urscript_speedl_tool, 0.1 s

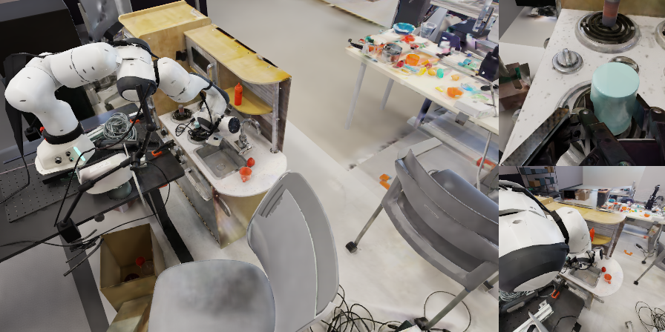R -255 1058 1293, -56 53 64, 74 -3 67, 44. Camera 1118, 0 72 69, 100 0 0

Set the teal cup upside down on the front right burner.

speedl(in_tool([0.000, -0.004, -0.001, -0.02, 0.03, 0.00]), a=5)
rq_move(242)
